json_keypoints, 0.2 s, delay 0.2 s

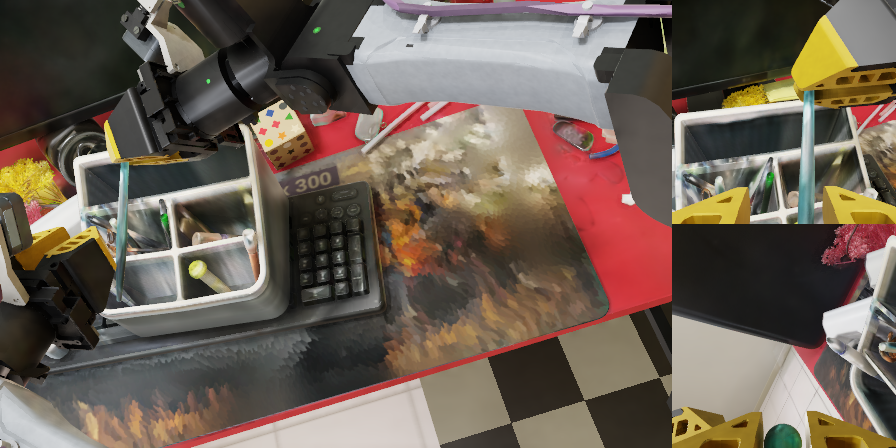R 325 271 263, 6 95 -32, 38 -32 -87, 13. L 246 321 268, 88 -36 -31, -37 -93 4, 25. Camera -110 45 735, 53 11 -84, -21 -94 -26
{"right": {"points": [318.5, 157.6, 301.5, 319.2, 276.2, 277.2, 331.7, 265.9, 248.9]}, "left": {"points": [140.7, 364.8, 305.5, 237.8, 300.4, 269.2, 254.4, 342.3, 267.3]}}

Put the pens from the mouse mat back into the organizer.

{"right": {"points": [310.6, 172.9, 311.0, 318.5, 286.7, 272.4, 329.1, 279.1, 257.3]}, "left": {"points": [102.9, 366.2, 348.4, 204.6, 322.2, 296.9, 211.4, 367.3, 292.3]}}
